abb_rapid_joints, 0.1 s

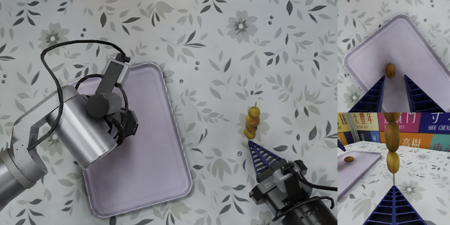R joints 14 -30 24 -95 13 -18 -62, 350 -149 56, 85 49 -19, 50 -86 0, 2. L joints -42 42 -43 -103 41 78 57, 418 125 74, 34 -15 -93, -39 -92 1, 39. Camera 134 28 1151, 26 -1 -97, -3 -100 0
T_ROB_R: MoveAbsJ [13.9,-30.3,24.2,-94.8,12.8,-17.7,-61.8], vmax, fine, tool0;
T_ROB_R: g_MoveTo 1.7;
T_ROB_L: MoveAbsJ [-41.6,41.6,-42.7,-103.1,40.9,78.1,57.4], vmax, fine, tool0;
T_ROB_L: g_MoveTo 38.7;

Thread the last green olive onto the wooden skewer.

T_ROB_R: g_MoveTo 0.0;
T_ROB_L: MoveAbsJ [-40.8,41.7,-43.0,-101.6,40.4,76.3,58.3], vmax, fine, tool0;
T_ROB_L: g_MoveTo 39.7;
